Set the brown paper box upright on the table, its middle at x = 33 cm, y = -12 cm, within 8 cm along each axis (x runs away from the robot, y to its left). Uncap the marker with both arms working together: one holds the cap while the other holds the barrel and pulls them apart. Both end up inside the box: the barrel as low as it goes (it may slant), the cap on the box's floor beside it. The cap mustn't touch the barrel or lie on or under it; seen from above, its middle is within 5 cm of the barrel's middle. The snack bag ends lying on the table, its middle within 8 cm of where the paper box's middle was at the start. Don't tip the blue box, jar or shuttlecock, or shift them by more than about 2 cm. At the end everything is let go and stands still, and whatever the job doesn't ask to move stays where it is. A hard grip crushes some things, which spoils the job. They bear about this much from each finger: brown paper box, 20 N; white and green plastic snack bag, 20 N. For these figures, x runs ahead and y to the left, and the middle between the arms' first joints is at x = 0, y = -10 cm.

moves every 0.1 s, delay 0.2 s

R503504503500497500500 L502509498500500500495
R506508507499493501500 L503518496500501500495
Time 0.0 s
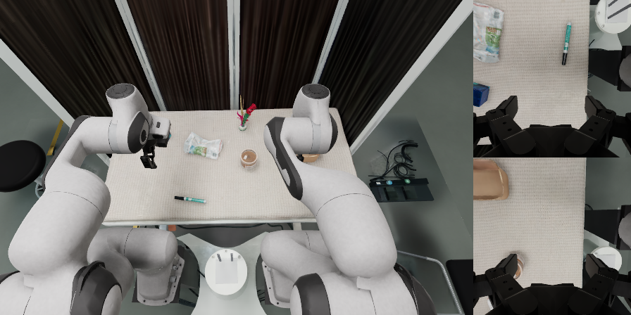C561 R552710363502600498499498400085e550625246 L427712364501600498497498400085e424626247

R511515512499488501493 L506533492500502500484
R515521517498484502493 L508545489500503500488
R516525518497484501494 L510548487500503500489
R517527520496483501495 L511551486500503500487
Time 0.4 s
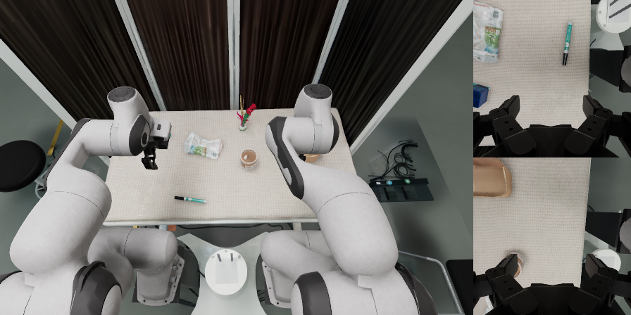C561 R553711365500600499507499400078e551624248 L428717364501600499497499400070e424626248

R517527521496482500495 L512551486500503500488
R516525523497482500495 L512551487500503500488
R517525524497482500495 L513552487499503500487
R518525524497481500495 L513553487499503500488
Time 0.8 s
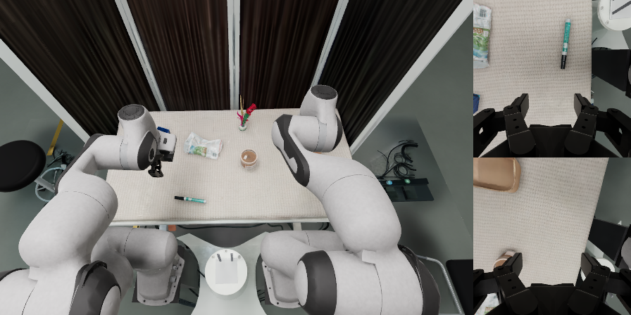C561 R558718370498600497523498403073e552622256 L430731360500600500494500400057e423625249

R519525524496481500495 L513553487499503499488
R519525524496481500494 L513553486
R519525524497481500495 L513554486499502499500
R519525524497481500495 L513553486
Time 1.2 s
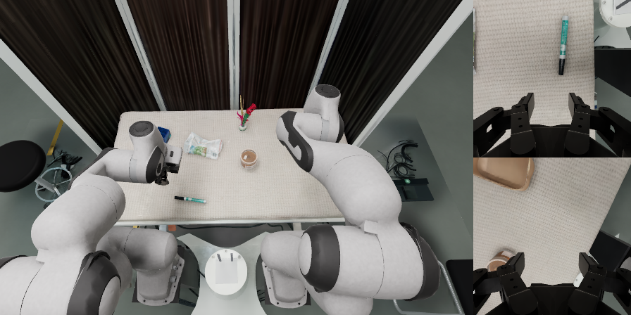C561 R562724375496600495540497408068e554619266 L432745357500600501491501400045e424623255

R520526524497480500495 L513553486498502500500
R520526525497480500495 L513554488495503500500
R515520520497485499495 L510541490498502500500
R513519518497487499500 L507538491e571502537
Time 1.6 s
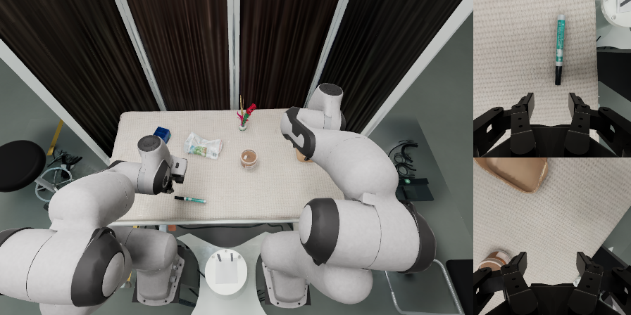C561 R566730380496600493555497416060e555618275 L435757355500600501489501401045e425620264

R514523521497484500495 L506535491500502499500e574506531
R519528526497479501495 L503535493502502500500e567506535
R523533530497475502492 L499531494502502501500e556506530
R524537532496474502500 L497528493e542505530
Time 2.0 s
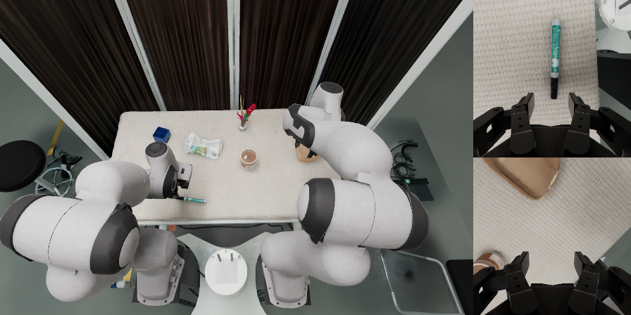C561 R571735385497600491569496428053e555618287 L439765353501600499488499401045e433618276

R523539534496474503500 L497523493e526504528
R521540534496475504500 L498516495
R520540534496475504500 L500509498
R521539533496475504500 L501505501
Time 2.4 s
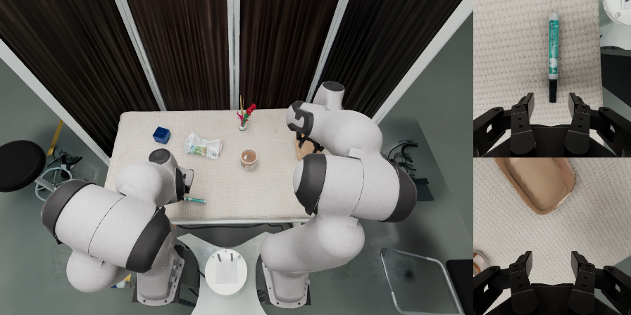C561 R578743392498599488584495446049e555620299 L438771351499600501487501401045e444620279

R521538531497475504500 L502504501
R520535528497477504500 L502503501
R516529523498482503500 L502503501
R512525520498485503500 L502503500
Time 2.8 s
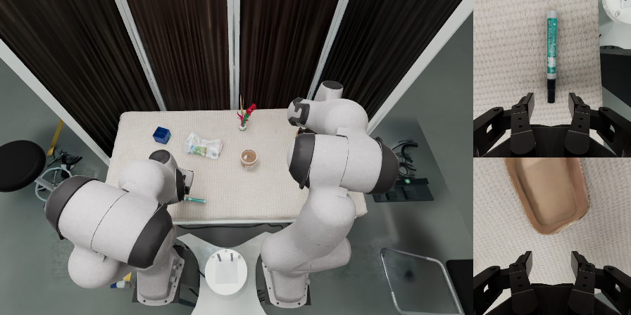C561 R584754400499599483596496473049e555625315 L437772351499600500487500401045e444620282

R508522517499487503500 L501502500
R506519515499488503500 Le505501500
R505517514499490503500 Le506502498
R504516512499492503500
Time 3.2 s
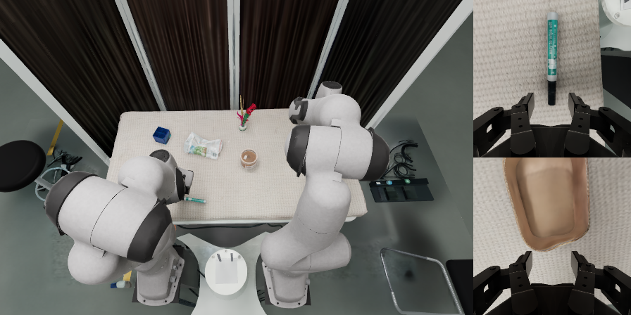C561 R588759404501598481599496486049e555629322 L438772351501600500487500401045e443620283

R503513510500495503500
R502512509500495503500 L499498500
R502512508500495503500 L499498500
R502513509500495503500 L499498500
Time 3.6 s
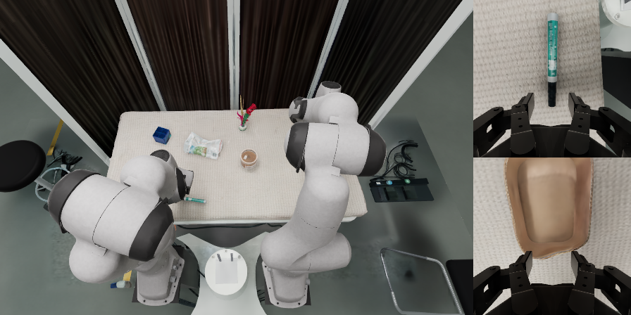C561 R589761406502598480600497495049e556631326 L438773351501600500487500401045e444620284

R503514509500495503500 L499498499
R502512508500496503500 L499498499
R501511507500498502500 L498498499
R499509506 L498498500
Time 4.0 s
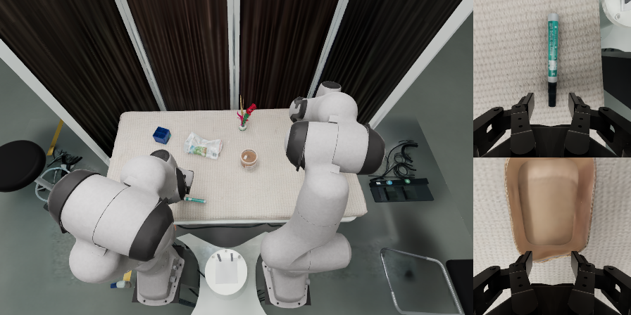C561 R590763407502598480600498500049e556632328 L438773351501600500487500401045e444620284

R498507505 L498498500
R498507505 L498498500
R499506504
R500506504
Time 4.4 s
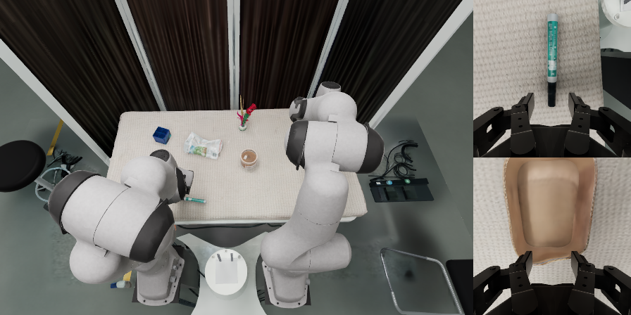C561 R590764408502598480600498501049e556633329 L438773351501600500487500401045e445620283

R500505503
R500503502
hold
hold
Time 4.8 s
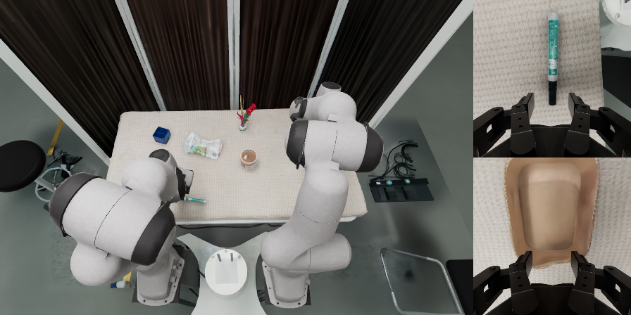C561 R590765408501598480600500501049e557634330 L438772351500600500487500401045e445620282

hold
hold
hold
hold
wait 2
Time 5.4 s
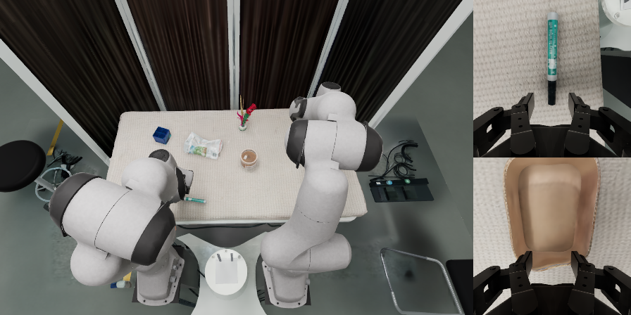C561 R590765409501598480600500501049e557634330 L438772351500600500487500401045e445620282

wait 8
R499506498 L501510500
R499513498 L501520500
R499513498 L501520500
R499520499 L504524499498499498500
R499524500 L507524500498499497500
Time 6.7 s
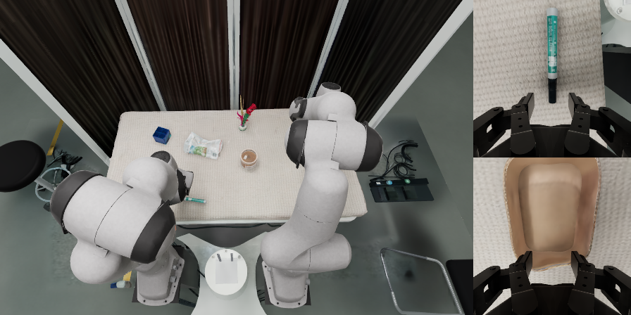C561 R590766408500598480600500501049e557635330 L436774351497600502485501401045e444620286

R500527500 L508521501497498497500
R501523501 L510517501499498496500
R502520501 L510511502500497495500
R502515502 L510508504501497495500
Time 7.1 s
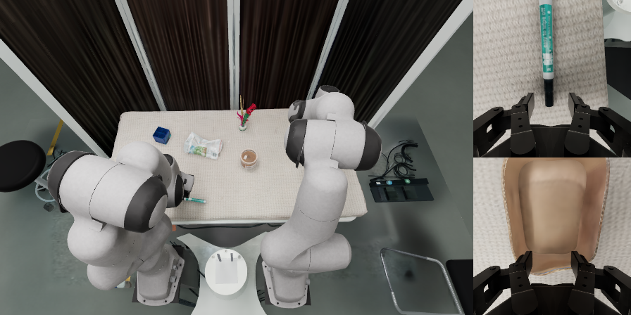C561 R589770408500598480600500501049e557635331 L435780350496600499483498401045e439620297

R502514502 L509507505502498496500
R502512502e502507508 L508505507502498497500e502503513
R502515502 L508505508503497496500e508505513
R502517502 L507504510503498496500e512505513
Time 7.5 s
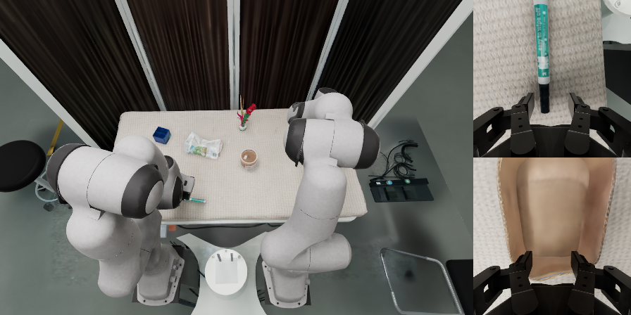C561 R589772408500598480600500501049e557636333 L436782349497600498484497401045e437621301

R502518502 L505504511503499497500e514506513
R502519502 L503505510502498498500e517507513
R500500500 L500500500500500500500
R500500500 L500500500
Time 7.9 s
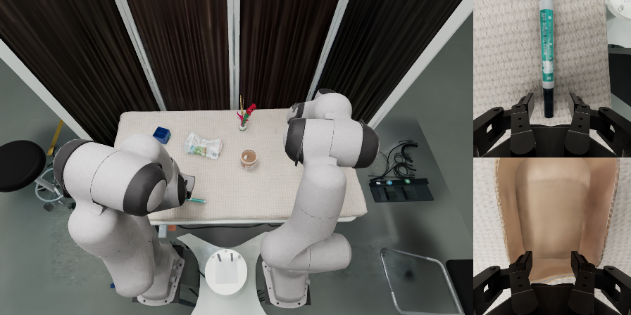C561 R589774408500598480600500500049e557637333 L437782350499600499484498401045e438621303

L499495500
L499495500
L499495500e490497495
L503496498
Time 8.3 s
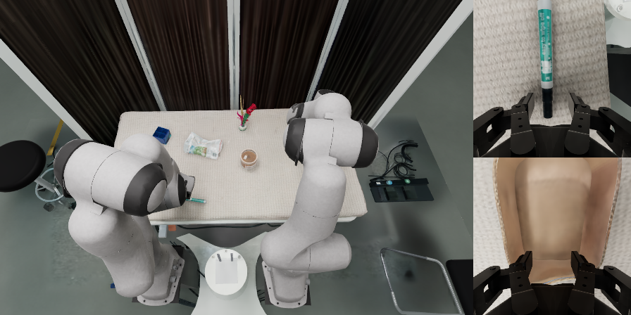C561 R589774408500598480600500500049e557637334 L437782350499600499483498401045e438621303

L508497499
L509498501
L508499502e492499503
L506499502500497498500e491500504
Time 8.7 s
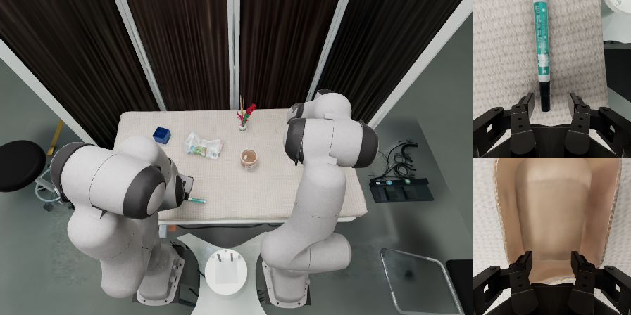C561 R589774408500598480600500500049e557637334 L436781349498600499482499402045e438621301

L505499502
L506499502
L506499501
L506500501
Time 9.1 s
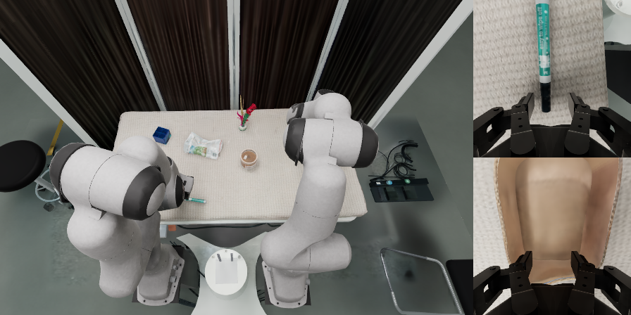C561 R589774408500598480600500501049e557637334 L436781349498600499484499401045e438621301

L504500502e493500504
L502500502
L500500502
L498500502
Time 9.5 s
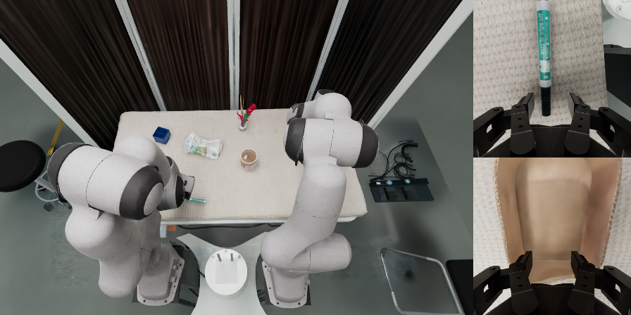C561 R589774408500598480600500501049e557637334 L438781349499600499484499401045e437620301

L498500502
L498500501
hold
hold
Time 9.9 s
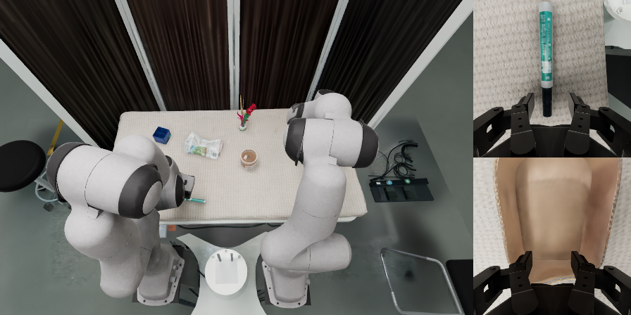C561 R589774408500598480600500501049e557637334 L437781350500600499485499401045e436620301

hold
R501503500 L499500500499501501500
R502506501 L499500501498501501500
R503509502
R503511502 L499501502496499501500
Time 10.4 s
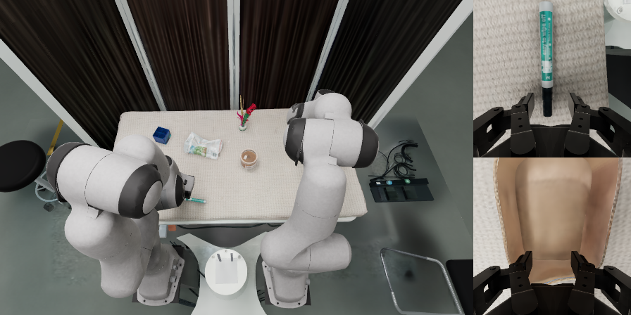C561 R589774408500598480600500501049e557637334 L438781350500600498485498401045e436620302

R502514502 L498502503495499502500
R502515502 L496502503494498503500
R502516503 L494503504494498504500
R502514504 L492504504495499505500e531506500
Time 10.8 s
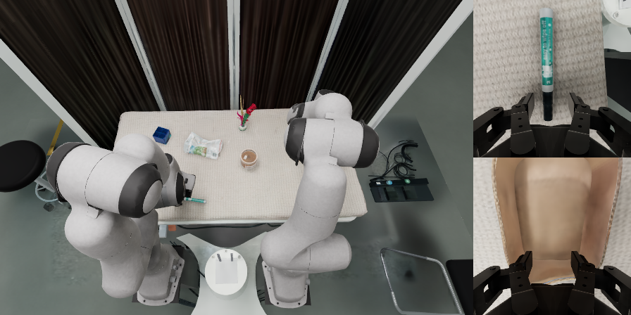C561 R589775407500598480600500501049e557637334 L439781350502600494485495401045e437621302

R503513504 L492504503496499505500e533507500
R503511505 L491504502497500505500
R503510506 L491504501498500505500
R503510506 L491503501499500505500
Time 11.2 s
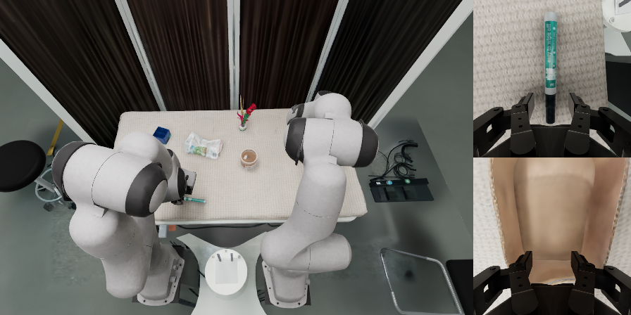C561 R589776407500598479600500501049e557638334 L440782351503600491486491401045e439621302

R503510506 L492503501499500504500
R502509505 L492502501499499504500
R502507504 L493502501499500503500
R501504504 L495501501
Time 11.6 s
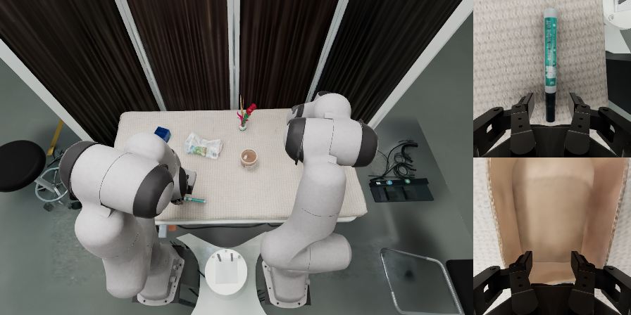C561 R589777407500598480600500501049e557638335 L439782351501599490486490402045e442622302

R500500504 L497501501
R500498503
R499498502
R499498500
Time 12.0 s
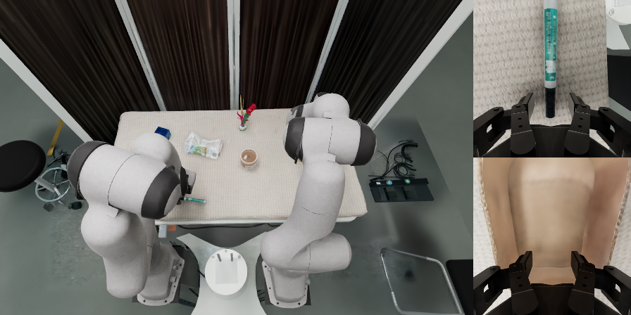C561 R590779408501598480600499501049e557640336 L437783351498599489486489402045e445622302

R499499499
R499499498
R499499498 L502499500
R499499498 L502499500
R499499498 L503499499
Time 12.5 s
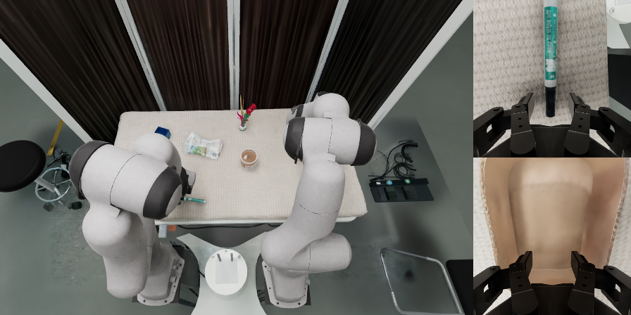C561 R590778409501598480600499501049e557640336 L437783351497599489486489402045e446623302

R499499498 L502499499
R499499498 L502499499
R499499498 L502499499
L503500499
L504500499
L504500499
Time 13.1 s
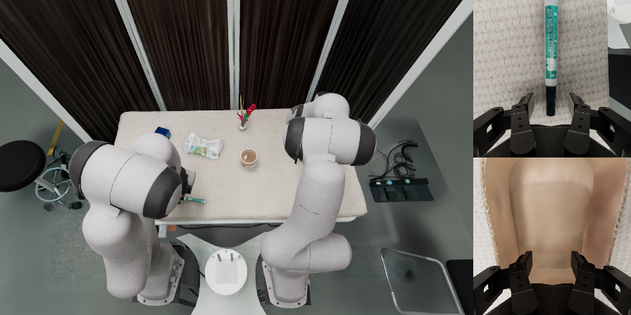C561 R589778408500598480600500501049e557640336 L437783351498599489487489402045e445623302

L504500499
L503500499
L502500499
hold
hold
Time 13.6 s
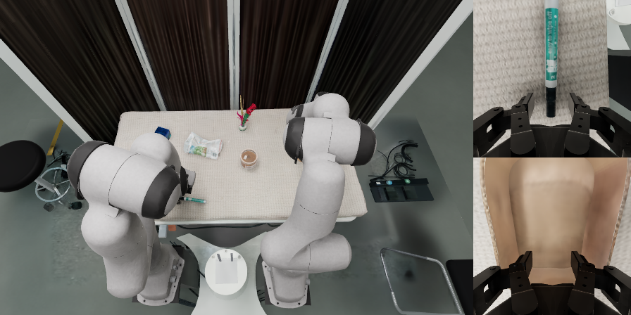C561 R589778408500598480600500501049e557640336 L437782351499599489486489402045e445622302

hold
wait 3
L499502499
L499503499
L498504499
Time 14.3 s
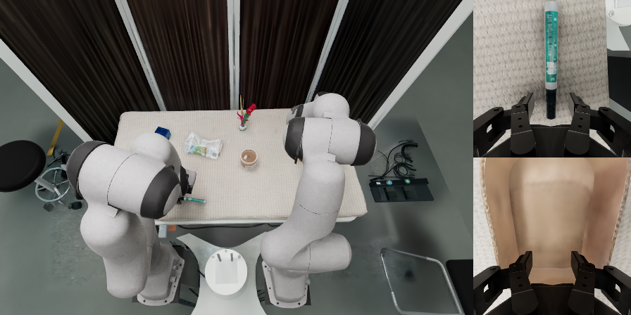C561 R589778408500598480600500501049e557640336 L438782351499599489486489402045e445622303

L495505501
L493504503
L492503504
L492502506502498502500
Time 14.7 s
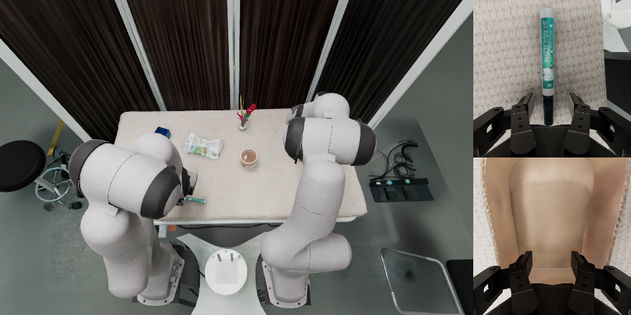C561 R589778408500598480600500501049e557640336 L440783350500599488485488402045e445623303

L492501506502498502500
L492501506502499502500
L492501505
L493501504
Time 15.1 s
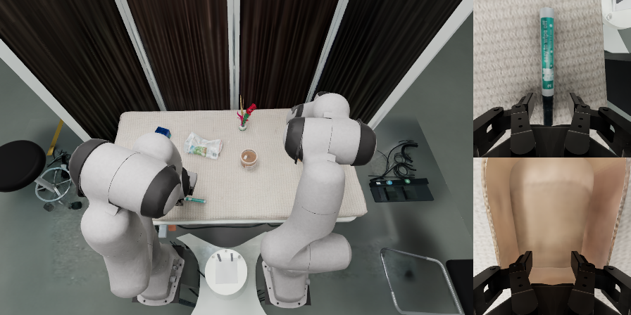C561 R589778408500598480600500501049e557640336 L439784350500599489486489402045e445623303

L494502503
L495502502
L497501502
L498500502
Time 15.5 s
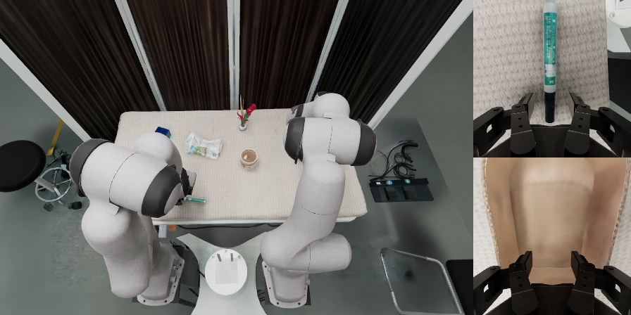C561 R589778408500598480600500501049e557640336 L438784350500599490486490401045e446623304

L500500502
hold
L502500500
L502500499
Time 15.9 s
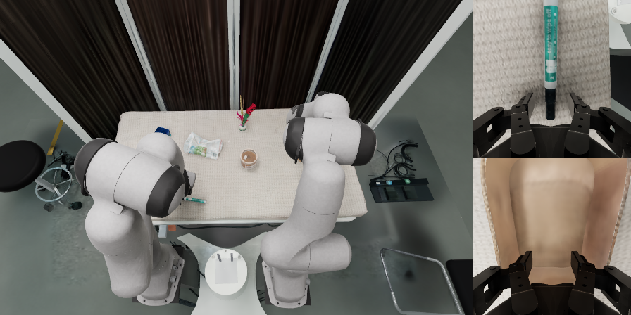C561 R589778408500598480600500501049e557640336 L437784351498599490486490401045e447623304

L502500499
L502500499
L502500499
L502500499
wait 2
R501500494 L501500499499499500460
R500500487 L501500499499499500460
R495500480500503500500 L500500500500499500460
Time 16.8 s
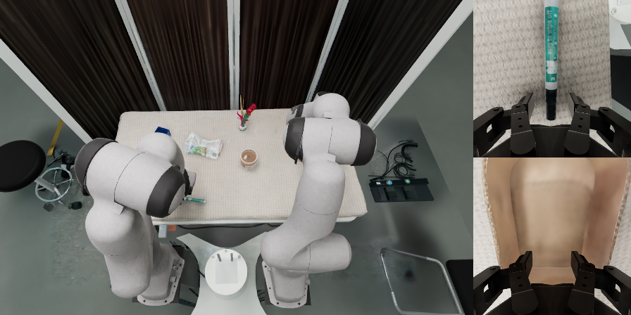C561 R589778408500598480600500501049e557639336 L437784351498599489486489402044e447623304

R490500475501507500500 L500499500500499500470
R481499470501512500500 L499499500500499500486
R475499465501517499500 L499499500500499500487
R476499470501516499500 L500500500500500500487e504501498
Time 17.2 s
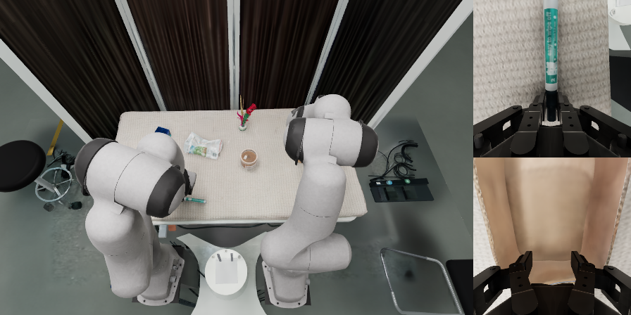C561 R588778402499598478600501498049e557637334 L438784351499599489486489402013e447623304

R473498470502517498500 Le505501498
R471498470502519498500
R471498471502519498500
R468498469502520499500 L498500501
